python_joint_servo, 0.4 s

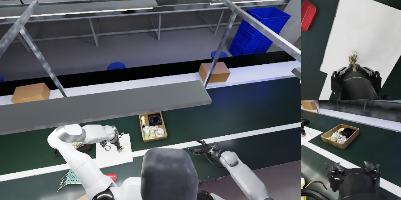R joints -151 13 95 117 59 -13 -27, 407 -295 141, 55 54 -64, 70 -71 1, 87. L joints 118 49 -44 -103 90 -25 -19, 398 270 16, 0 -16 -99, 82 57 -9, 9. Camera -71 15 1257, 63 2 -78, 4 -100 1
right.servo_j([-2.630, 0.226, 1.666, 2.038, 1.031, -0.230, -0.470])
right.gripper.move(0.087)
left.servo_j([2.061, 0.861, -0.768, -1.806, 1.573, -0.434, -0.327])
left.gripper.move(0.009)

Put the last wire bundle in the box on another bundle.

left.servo_j([1.922, 0.861, -0.765, -1.839, 1.534, -0.521, -0.388])
left.gripper.move(0.000)
